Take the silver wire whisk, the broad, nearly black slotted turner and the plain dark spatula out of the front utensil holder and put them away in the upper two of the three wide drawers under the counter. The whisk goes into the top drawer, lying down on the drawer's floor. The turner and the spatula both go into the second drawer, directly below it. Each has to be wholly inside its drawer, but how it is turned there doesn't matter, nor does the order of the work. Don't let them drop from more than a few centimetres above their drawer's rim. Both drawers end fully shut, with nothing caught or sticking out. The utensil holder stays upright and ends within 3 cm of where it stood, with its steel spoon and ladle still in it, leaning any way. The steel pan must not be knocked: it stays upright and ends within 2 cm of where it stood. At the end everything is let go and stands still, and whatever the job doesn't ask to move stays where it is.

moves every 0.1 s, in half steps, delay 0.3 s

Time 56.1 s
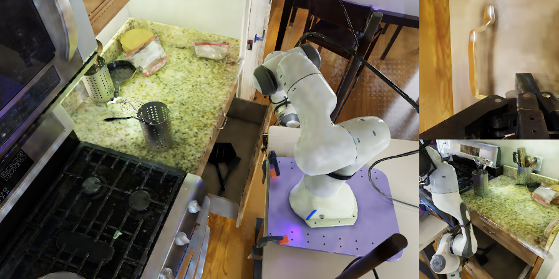C554 R562834478447585496419451531000e558673443

R354494566524504527500
R354494566524504527500
R358494565524504527500
R362494564524504527500e503532497
R378496559523504525500e504536496
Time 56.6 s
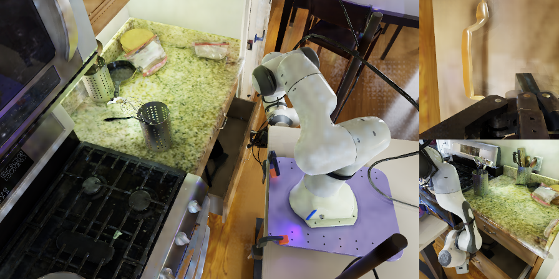C554 R543834484438579504426440529000e557675443

R390498555521504524500
R416500546519504518500
R435502537516504513500
R451504530514504508500
R458506526513502507500
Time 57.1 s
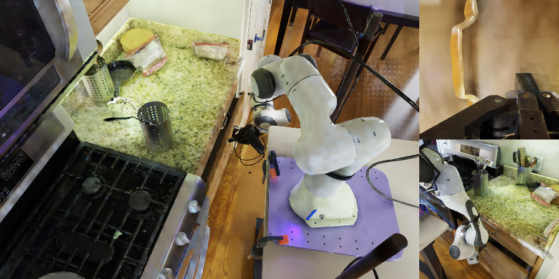C554 R520833492428568512436428525000e557679442

R462506524511502506500
R462506524511502506500
R465506522511502503500
R466504520511502503500
R472504517511502503500
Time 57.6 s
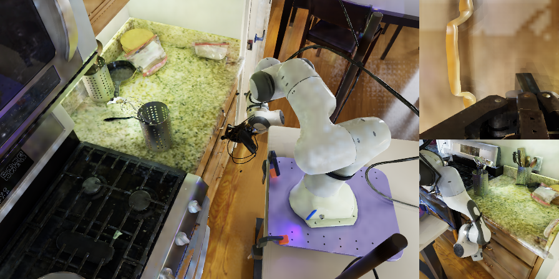C554 R512833496425564516440423524000e556682441

R470502516511500503500
R470502516509500503500
R470500513509500503500
R492494509509500503500
R514488503509500503500
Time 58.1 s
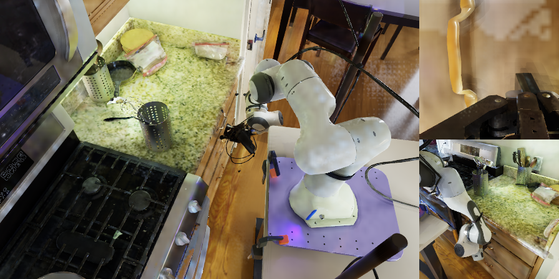C554 R511833497424563517441423523000e556683441

R537482497509500503500
R561476490509500503500
R566472484509500503500
R565470480506498503500
R542472480506498503500
R521474481504496501500
R507478482506494500500
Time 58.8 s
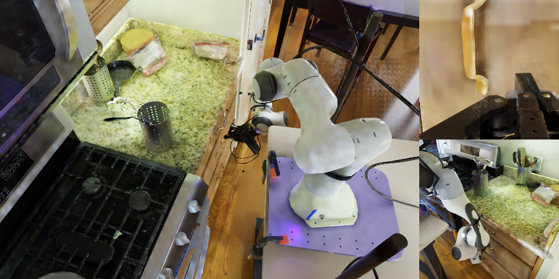C554 R518833497424563519441422523000e559683442

R503480483506494500500e501474504
R501482484506494500500e501476504
R501482484504494499500
R503484486
R501488490
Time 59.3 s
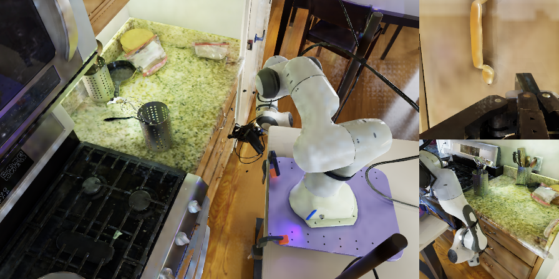C554 R521831497424562520442422522000e561680443

R501492493
hold
hold
R501504501
R500504503
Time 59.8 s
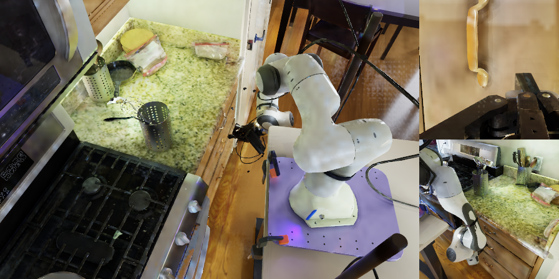C554 R522829495424562519441422520000e561678444

R500504503
R500504503
R500504503
R500504503
R500504503
R500504503
R513482501496486504528
R527458501492470509528
R547428501485454513525
R562404505479446513516
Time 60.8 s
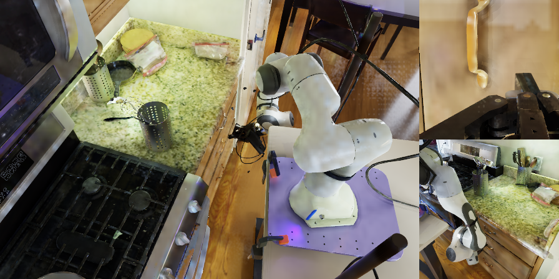C554 R522829494424562518441422519002e562677444

R555388507476452510507
R541382507476458504500
R503374508474482492500
R472368509476504482500
R442390502479516476500
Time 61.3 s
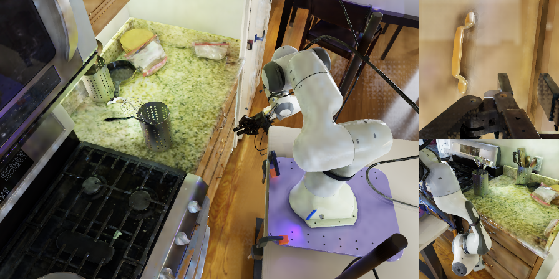C554 R530815493417555489444418509028e566673445

R428412485483518475500
R428464477488516477500e440420475
R435504475493512485500e453464482
R447526479496512490500
R459536488497512494500
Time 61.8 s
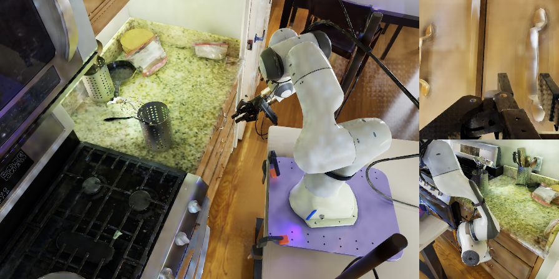C554 R525796496421558481439423517028e562659444

R472532497500510494500
R476530504500510494500
R483522509500508494500
R486518511500508494500
R489514514501506493500
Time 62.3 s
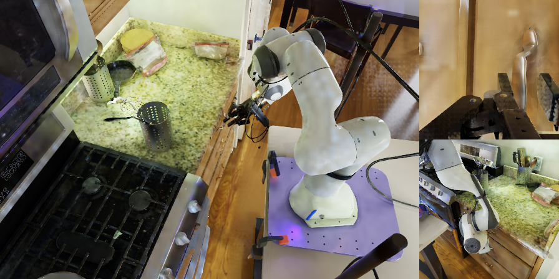C554 R516798491423560481437425521028e557656442

R490514516503508494500
R490514516503508494500
R490514516501506496500
R492512509500504494500
R494510506
R497506506
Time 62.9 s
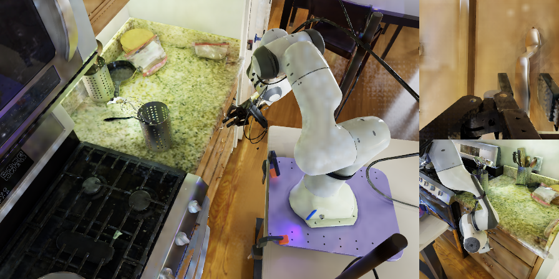C554 R515799492423561482437426521028e556657442

R501504504
R504502504
R506500503
R504498501
hold
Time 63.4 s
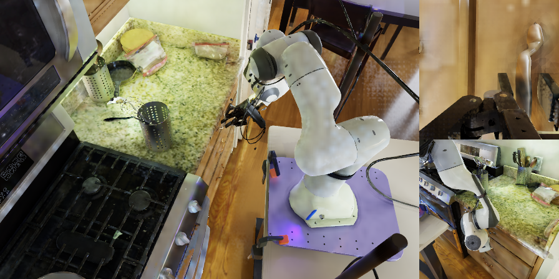C554 R513800492424563483435427522028e554657442

hold
hold
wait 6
R499498499500500503472
R500498497500500503472
R500498497500500503474
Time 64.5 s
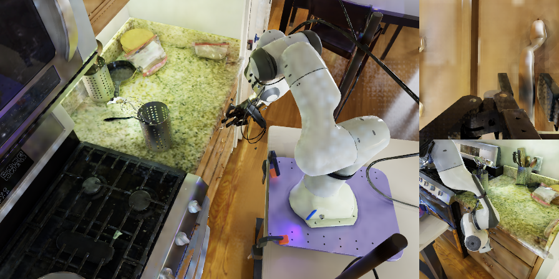C554 R514801493424563483435428522028e554658442

R501498499500500500485
R504502499500500500489
R504502499500500500489
R504502499500500500489
R504502499
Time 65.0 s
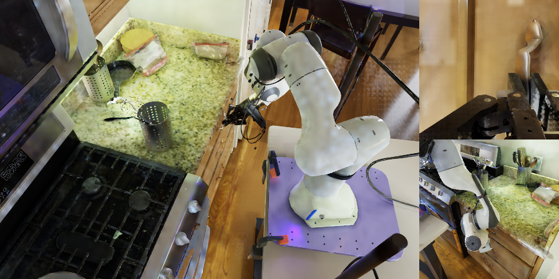C554 R514800493423562483436427523012e555657442

R504502499
R504502499
R504502499
R517502494
R530502490
R552502481500500497490
R573502474499500493490
R596502465497500489490
R613502459496500484490
R624504456496500479490
R630504454494498477490
R630504454496498476490
R628504455496498476490
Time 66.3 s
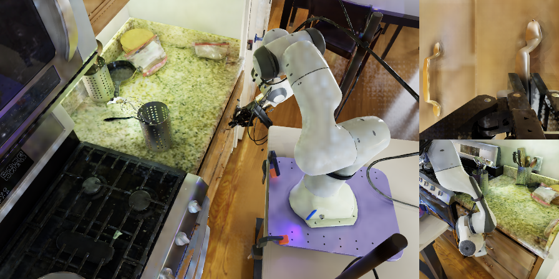C554 R523800489424563483435428524012e557656442

R625504455496498476490
R624502456497496475490
R621502456497496475490
R621502456497496475490e521472498
R613502459496496476490e523474500
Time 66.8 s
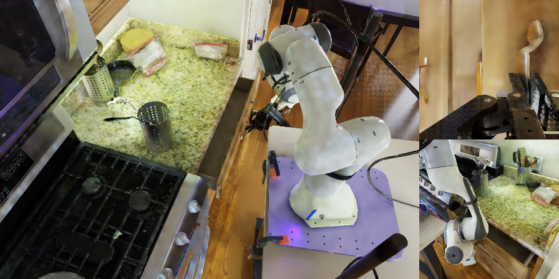C554 R543800482431569480428436527012e560652442

R604502462497498477490
R587502468498498479490
R572502472498498482490
R548502483501496484490
R528502488501496487490
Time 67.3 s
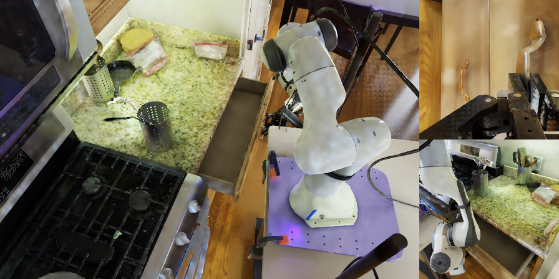C554 R563800476438575477422445530011e563649443

R515502493501496490518
R510502496501496490518
R510502496501496490518
R504500499501496493509
R497496500
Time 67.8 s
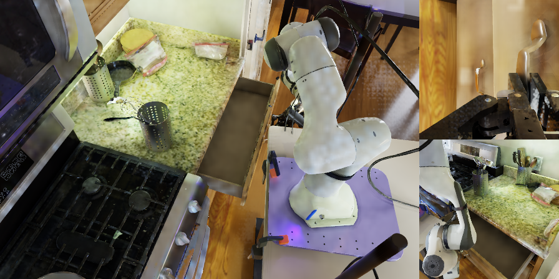C554 R568801474441577477420448530020e564648443

R493494501
R494494500
R494492500
R497494500
R499496501
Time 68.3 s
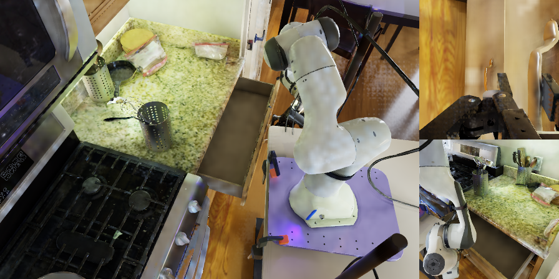C554 R569802473444579476418450528030e564648442

hold
hold
hold
hold
hold
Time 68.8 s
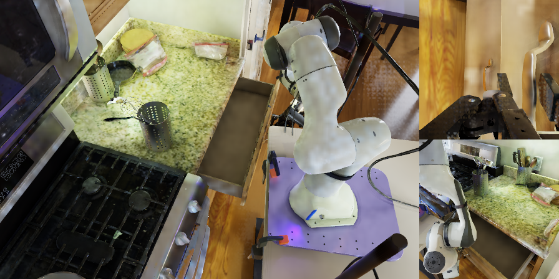C554 R569801473444579476418450528030e564647442

R511484506
R524468510
R538434512504494496500
R550402512508488491500
R547364501514478486500
R538336490521470479500
R503322477520470480533
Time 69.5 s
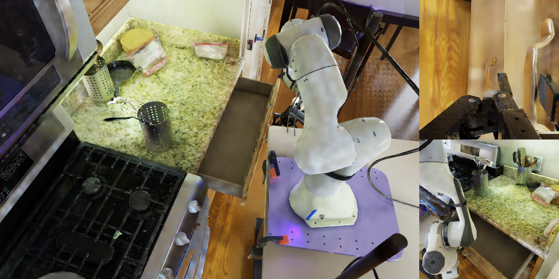C554 R574796475447581476416453526030e563641440

R470318468517476483533
R435324461515482490531e483334360
R416332457514488494521e507342350
R396344454520484503512
R386352453524480510500
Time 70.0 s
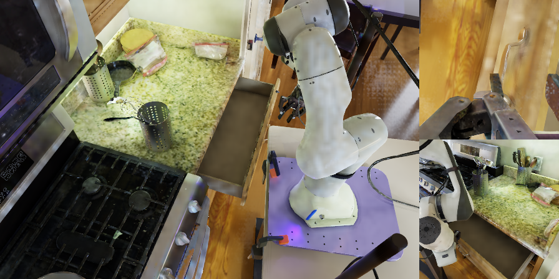C554 R578770475460589476408461509046e559621428

R372364450534470517500
R365374449540462522500
R358382448546456528500
R357384446548450531500
R358394450548448531500
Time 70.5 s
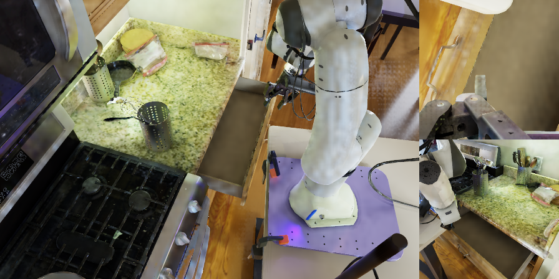C554 R555743469462591484409460487063e564597401

R360400455548448533500
R361414465544446535500
R363426472541448538500
R365442483537446539500
R366456491534446542500
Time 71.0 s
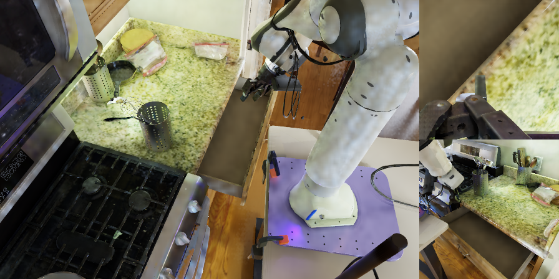C554 R528724460450586494427454449063e577588382

R363468497530444544500
R360472506527442544500
R356480515527442544500
R353488521529440542500
R350492524529440542500
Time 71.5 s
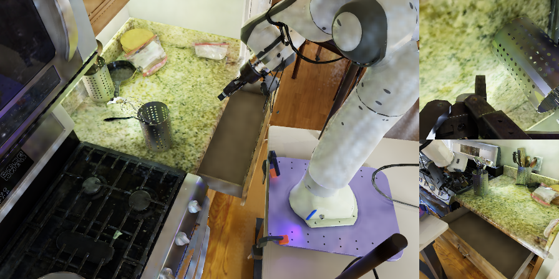C554 R506715455433574491458453423063e578587379

R350496524529440542500
R349496525529440542500
R346496525529442545500
R346496525527442546500
R349494525527442546500
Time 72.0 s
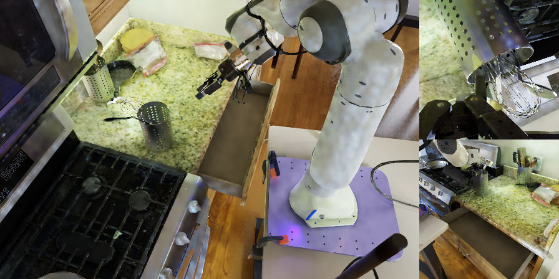C554 R482709452422558474501460408063e564591386

R359496527526444545500
R366496528524446544500
R387498527520456539500
R404500526516464535500
R435502523510476527500
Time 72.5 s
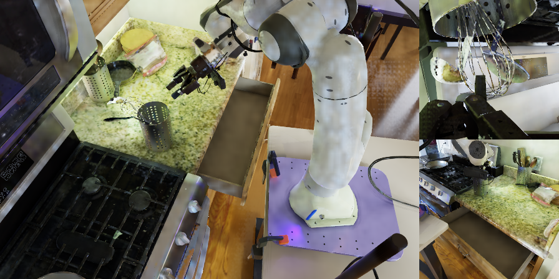C554 R458706451423544454540478411063e547600396

R458502523506484520500
R475500520504490516500
R482498519503494514500
R486496514502496513500
R486498511502496513500
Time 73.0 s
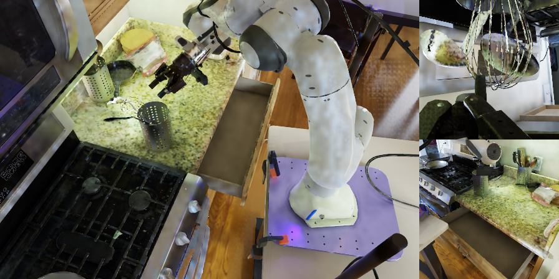C554 R446706452427540444557490418063e538609403

R487500510500496511500
R490504507500498508500
R493504504
R496502501
hold
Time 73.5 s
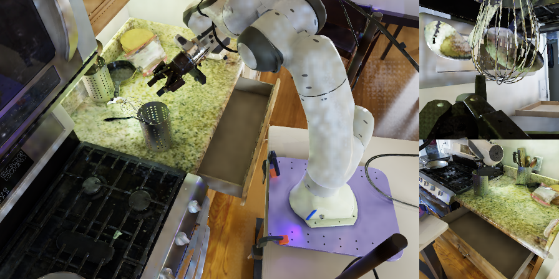C554 R444705454426537443559493419063e537611404

R499494499
R501494499
R503496497
R503496497
R503496497
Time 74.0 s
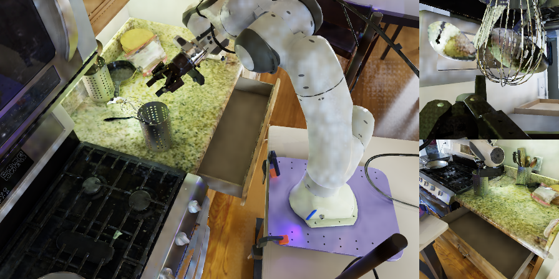C554 R443706455426535443559494420063e536613405

R503496497
R503496497
R503496497
R486506486
R469514472
R446526458
R430540448
R425550448503502494500
R426554453503502494500
R437552464503502494500
R449546475503502494500
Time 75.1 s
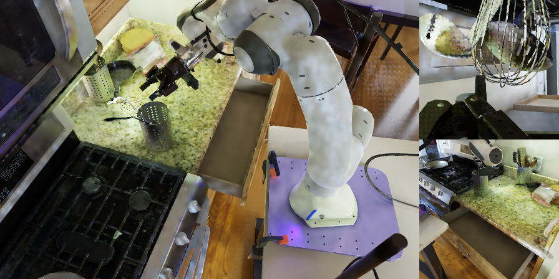C554 R436707448426533442560494420063e535613404

R460540489504504496500
R466534497504504496500
R475528503504502496500
R479526507504502496500
R483524509506502497500
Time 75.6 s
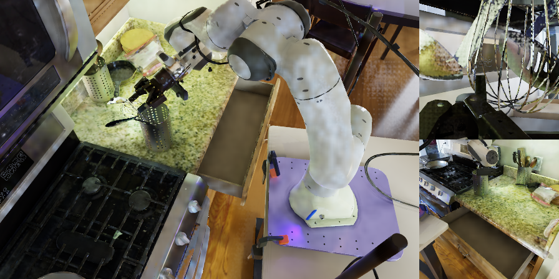C554 R428712440426533441560493420063e531615402

R485524510504502496500
R485524510506502494500
R485524510506502494500
R487520507504502496500
R490516504
